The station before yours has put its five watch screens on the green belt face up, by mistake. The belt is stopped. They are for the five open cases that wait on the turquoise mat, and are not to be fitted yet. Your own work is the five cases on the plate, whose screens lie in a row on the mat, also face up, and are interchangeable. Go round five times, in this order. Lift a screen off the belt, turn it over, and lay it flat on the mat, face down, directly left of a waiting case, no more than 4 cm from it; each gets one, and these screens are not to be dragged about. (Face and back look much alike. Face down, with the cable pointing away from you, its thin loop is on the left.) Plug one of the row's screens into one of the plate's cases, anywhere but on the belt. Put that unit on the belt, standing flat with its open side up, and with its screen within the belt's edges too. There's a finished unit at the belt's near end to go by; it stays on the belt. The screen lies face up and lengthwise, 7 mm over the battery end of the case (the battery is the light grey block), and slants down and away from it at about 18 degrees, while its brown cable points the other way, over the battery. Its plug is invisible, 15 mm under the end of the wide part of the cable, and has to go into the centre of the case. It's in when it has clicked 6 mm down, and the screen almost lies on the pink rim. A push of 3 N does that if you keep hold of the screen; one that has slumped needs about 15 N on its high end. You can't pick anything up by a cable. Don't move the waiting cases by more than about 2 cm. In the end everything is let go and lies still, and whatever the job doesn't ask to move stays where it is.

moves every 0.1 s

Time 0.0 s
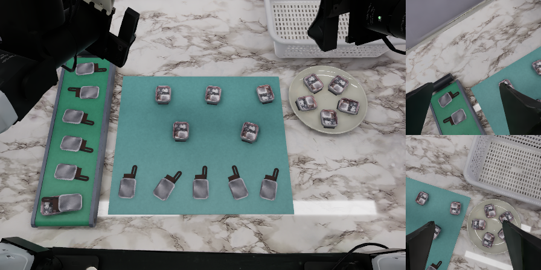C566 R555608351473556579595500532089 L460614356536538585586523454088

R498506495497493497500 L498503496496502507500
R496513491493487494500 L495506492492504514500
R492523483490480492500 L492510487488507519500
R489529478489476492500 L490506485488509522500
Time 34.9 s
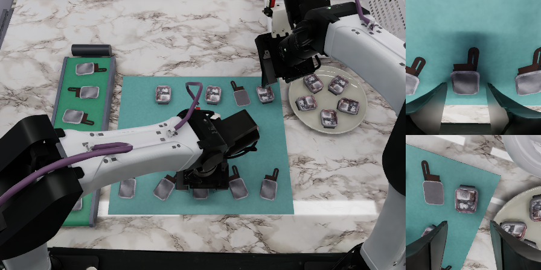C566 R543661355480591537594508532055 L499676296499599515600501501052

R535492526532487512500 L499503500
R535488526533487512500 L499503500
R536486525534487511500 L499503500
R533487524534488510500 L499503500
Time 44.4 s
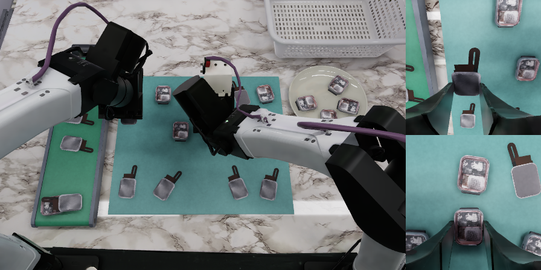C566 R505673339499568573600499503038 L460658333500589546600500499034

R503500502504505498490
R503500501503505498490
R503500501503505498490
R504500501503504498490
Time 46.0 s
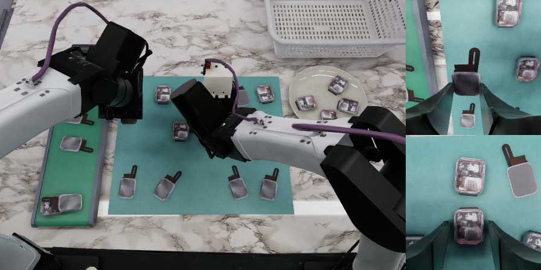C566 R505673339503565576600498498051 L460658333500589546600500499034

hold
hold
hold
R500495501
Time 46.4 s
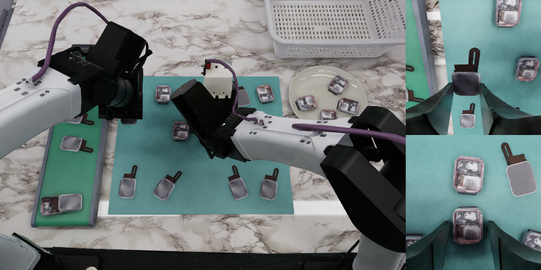C566 R506673339503566575600497498051 L460658333500589546600500499034

R499490501
R499481501
R497471502
R496460503499492501500
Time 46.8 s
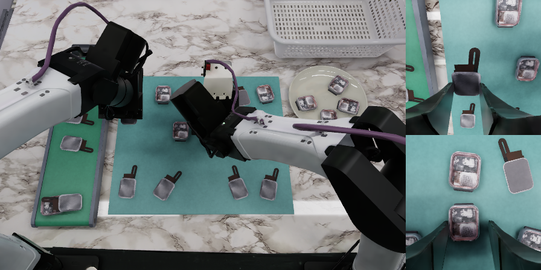C566 R507673337505568573600494499051 L460658333500589546600500499034

R495450503496485501500
R503444500495478502500
R514445497494474501500
R512459495496479501500
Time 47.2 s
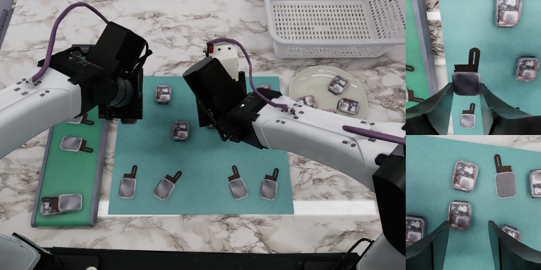C566 R510660338494571570599494514051 L460658333500589546600500499034

R519474488495478500508
R525490481494476499508
R522497480493478498506
R526491483495477500500 L508501500
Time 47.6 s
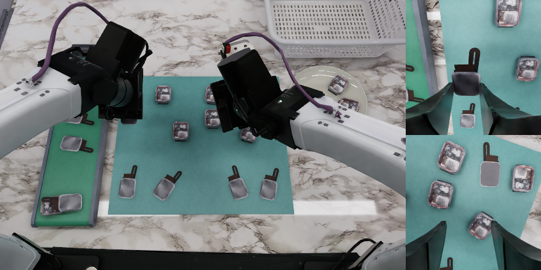C566 R520658334485577562595493531059 L460657333500589546600500499034

R524485487497475503500 L515501499501500499490
R518488487498477503500 L515502499
R521488485498475503500 L526506497501499499490
R522488485499473504500 L535508498501498499490
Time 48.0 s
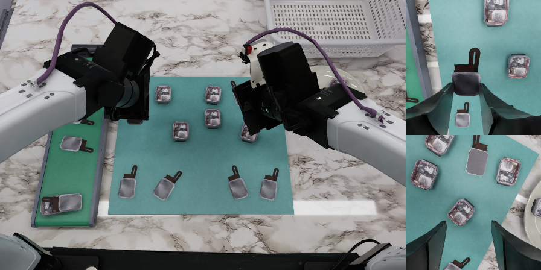C566 R530656331475579556588495547059 L465656332503588547600499497034

R517491484499476504500 L532508500
R518490484500477504500 L536512500500497499490
R515489486500477504500 L535514499499496500490
R516491484500475505500 L542514499499496500490
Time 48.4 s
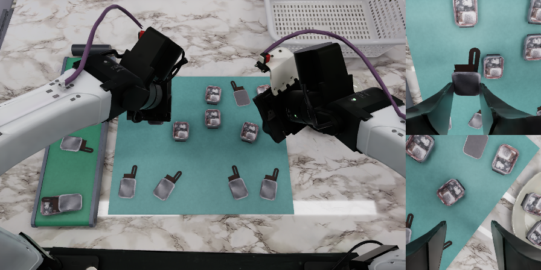C566 R538655327465580549579497561059 L477656332506587549600497495034

R511491487500480505500 L533513498499496500490
R512491486500479505500 L531514496499495501490
R511491484501478505500 L529516496499495502490
R515491483500476506500 L538516497499495502490
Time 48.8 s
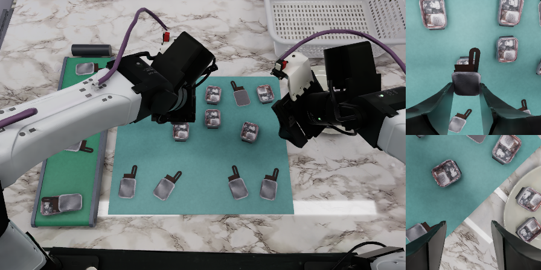C566 R546655324458581542569499572059 L489657332508586551600494495034

R511491486501481506500 L529516495498496502490
R507491487501485506500 L524518494497496503490
R503490488502489506500 L518518494497495504490
R503489489502491506500 L520518496497495504490
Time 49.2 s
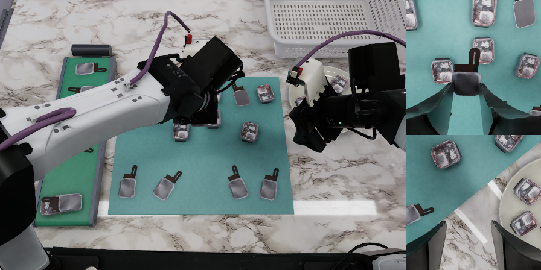C566 R552655322453581536562500579059 L499657332509586551600493495034

R505489491502494505500 L519520494497496504490
R503491491502495505500 L514520493497497505490
R497493492501495505500 L505518494497496505490
R497493493501495505500 L502519495498497505490
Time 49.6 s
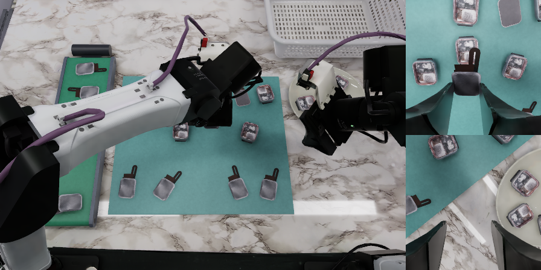C566 R555654320453580536561499580059 L505659331509586550600492496034

R497493494501496505500 L499521495498497505490
R498492494501496506500 L499523495498497505490
R499492494501497506500 L501525495498497505490
R499492494501496506500 L502526496498497504490
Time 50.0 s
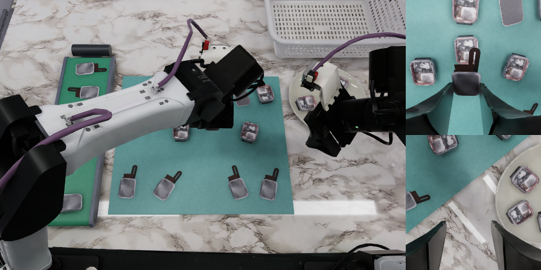C566 R557654319453580536560500580059 L505661330507586550600494496034

R498492494501496505500 L502525496498498504490
R496493494502496505500 L502521497499498503490
R493492495502497505500 L500518498499498503490
R492492496502497506500 L500517497499498503490
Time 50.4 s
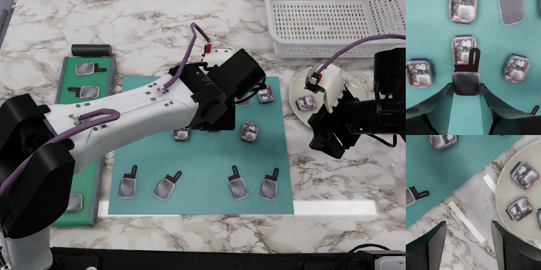C566 R558654318453580536560500580059 L506663330507587550600494496034

R492492497502497506500 L499517497499498503490
R492493498501497506500 L499517497499498503490
R492493498501497505500 L498517496499498503490
R492494498501497505500 L498516496498498503490
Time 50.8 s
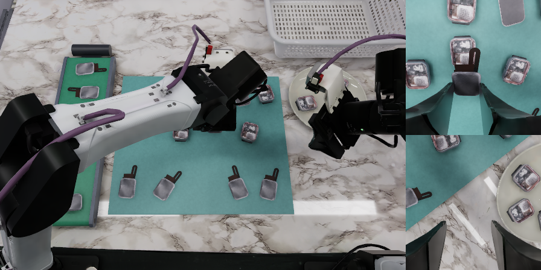C566 R557653318450579536559501581059 L507664330506586550600494497034

R494495499501498503500 L496512496499498503490
R496496500 L496507497
R498498500 L496504498
L496503498
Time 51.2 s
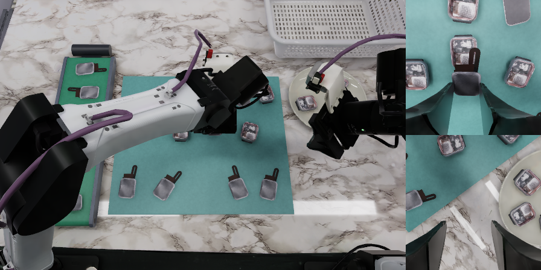C566 R556652318448577535558502582059 L506666330504587550600496499034

L497502498
L498501498
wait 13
L501500501
L503500501
L502503501499500501490
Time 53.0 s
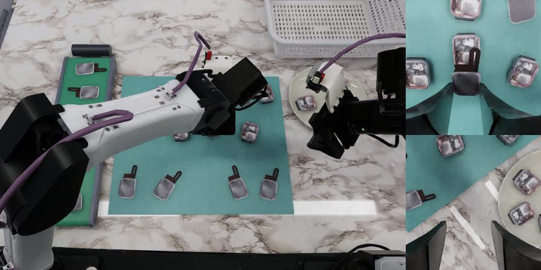C566 R556652318448578536558501582059 L506667329503587549600497499034

L502505501
L502508502498500501490
L502510502
L502510502498500502490
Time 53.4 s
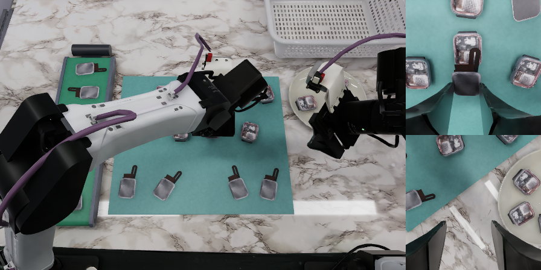C566 R556652318448578536558501582059 L505668329502588548600498499034

L502510502
L502510502498500502490
L503508503
L503506503
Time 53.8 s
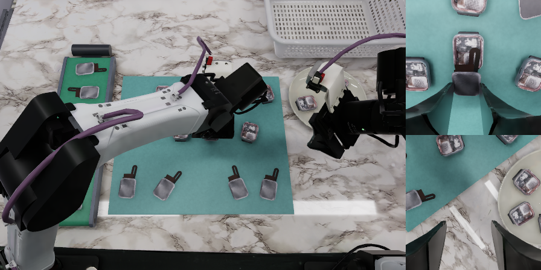C566 R556652318448578536558501582059 L505671329500588547600500499034

L504504503
L504503503
L504502503
L504502503
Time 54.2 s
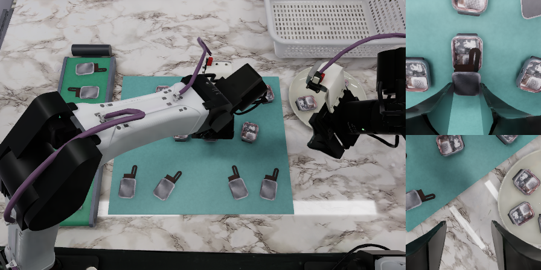C566 R556652318448578536558501582059 L505671329500588547600501499034

L504501503
L505500504
L504498503
L504498503
